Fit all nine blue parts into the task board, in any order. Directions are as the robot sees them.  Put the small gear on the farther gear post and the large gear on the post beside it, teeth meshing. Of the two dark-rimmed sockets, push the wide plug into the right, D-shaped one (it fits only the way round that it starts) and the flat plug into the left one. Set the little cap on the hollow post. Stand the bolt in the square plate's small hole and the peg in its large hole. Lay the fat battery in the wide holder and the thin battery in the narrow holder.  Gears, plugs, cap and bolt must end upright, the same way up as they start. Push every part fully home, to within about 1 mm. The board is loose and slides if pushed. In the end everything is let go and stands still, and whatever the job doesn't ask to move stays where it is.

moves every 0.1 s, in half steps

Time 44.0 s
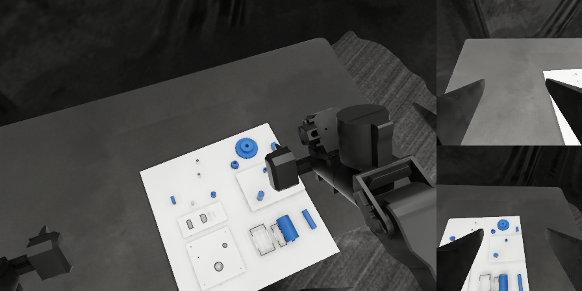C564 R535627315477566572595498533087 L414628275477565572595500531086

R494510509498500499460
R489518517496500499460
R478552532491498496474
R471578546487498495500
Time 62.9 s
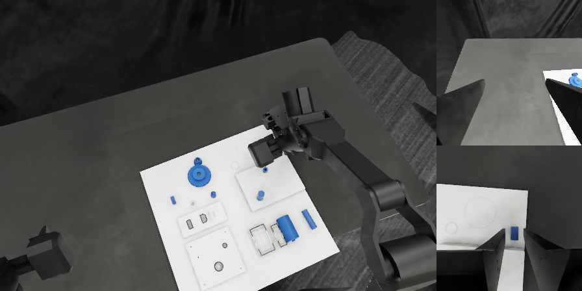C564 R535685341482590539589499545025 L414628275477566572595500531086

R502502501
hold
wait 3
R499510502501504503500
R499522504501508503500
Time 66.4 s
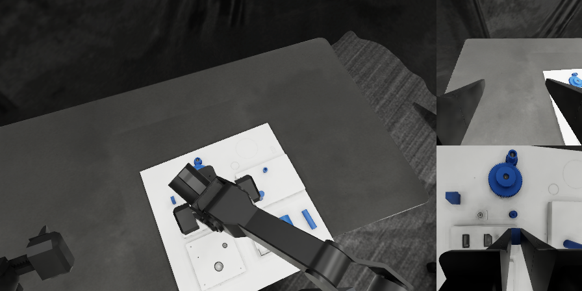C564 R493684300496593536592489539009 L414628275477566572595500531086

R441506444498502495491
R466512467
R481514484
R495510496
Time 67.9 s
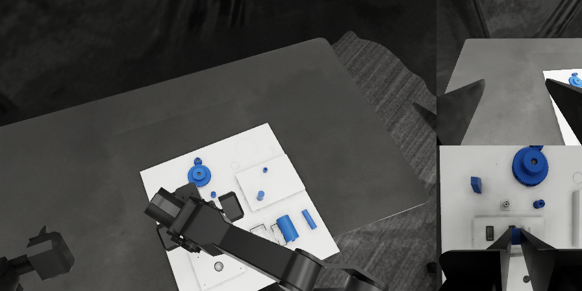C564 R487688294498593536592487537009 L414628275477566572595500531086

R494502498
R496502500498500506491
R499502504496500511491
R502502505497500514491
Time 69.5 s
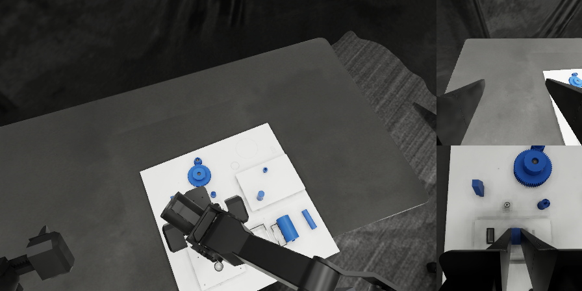C564 R487690295484589542593500537009 L414628275477566572595500531086

R500500500500500500491
hold
hold
hold
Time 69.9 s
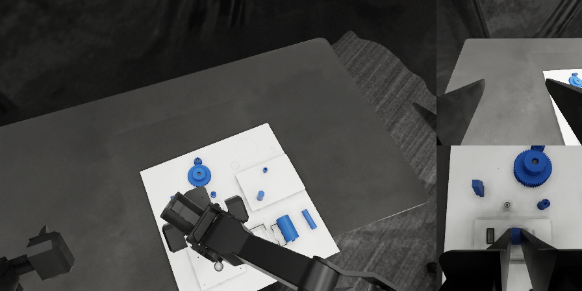C564 R487690295484590541593500537009 L414628275477566572595500531086

hold
R502502501500500500515
R504500501502500501515
R502498501500500500514
R501496498
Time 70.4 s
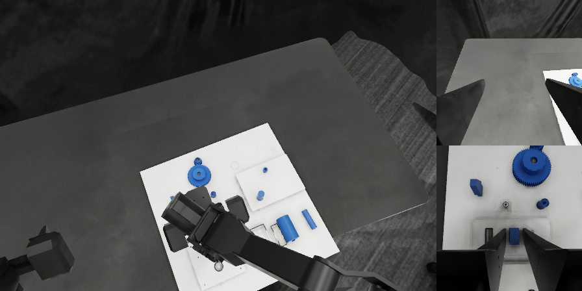C564 R487690295484590541593500536022 L414628275477566572595500531086

R500482500
R500472500
R518472514498500499500
R539480526494500498500
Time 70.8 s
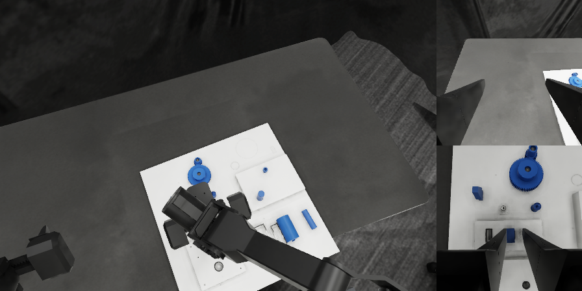C564 R489686297485590541593500536022 L414628275477566572595500531086

R571488548490500494500
R587490561488498493500
R599492570486498492500
R601492571485500494500
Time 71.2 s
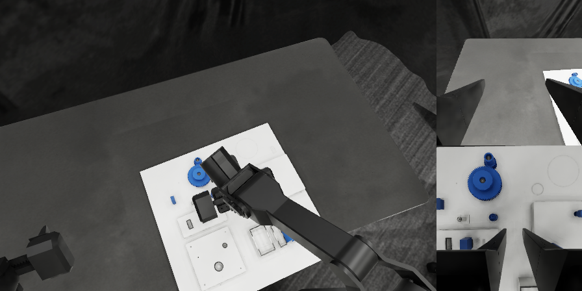C564 R507683309488594532593500536022 L414628275477566572595500531086

R598494567485500494500
R594496566486498492500
R575498554488498493500
R564502545491500496500
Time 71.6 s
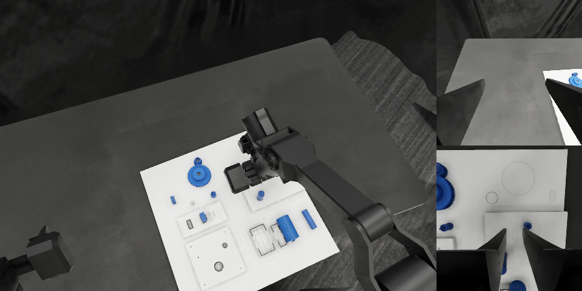C564 R524683321492597523593499536022 L414628275477566572595500531086

R537510526494500498500
R518516514
R505510504
R502504501
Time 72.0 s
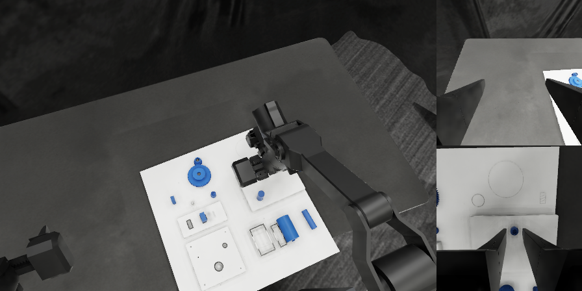C564 R528685324492597521593500536022 L414628275477566572595500531086

hold
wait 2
R498510499
R498518499498498499500
R498520499
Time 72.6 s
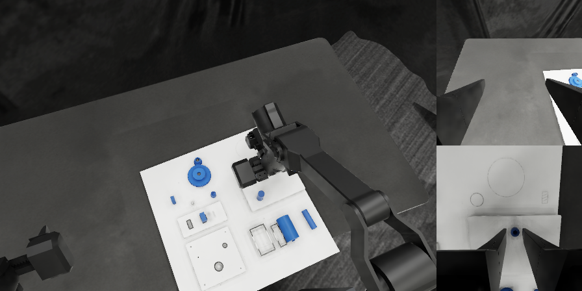C564 R527686323492598521593500536022 L414628275477566572595500531086

R497518501
R499512502
R500508500
R501504498500500500477
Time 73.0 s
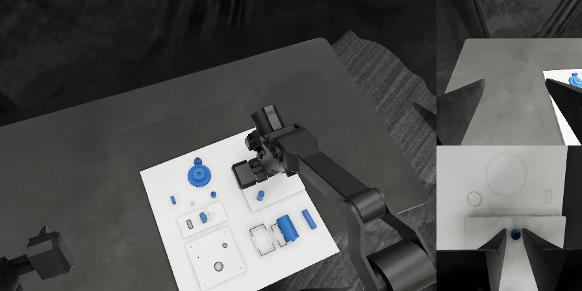C564 R527689324493598520593499537017 L414628275477566572595500531086

R498500499500500500477
R499500502500500500489
R500500500500500500491
R500500500500500500491
R500502500500500500491
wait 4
R500486500
